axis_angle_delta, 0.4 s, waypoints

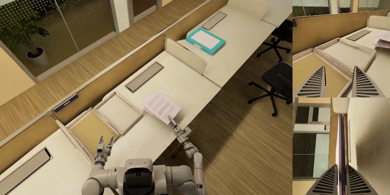R 501 -244 107, 89 45 -2, -2 -1 -100, 22. L 323 268 178, 89 -4 -46, -5 -100 -2, 74. Camera -90 -42 1452, 52 0 -86, -3 -100 -1

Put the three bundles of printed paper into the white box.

right position: 6.7 14.3 1.8; rotation: -0.49 0.05 -0.87 1.1; gripper: 0.0
left position: -1.8 2.0 -2.9; rotation: 0.28 0.72 -0.64 24.2; gripper: 4.5
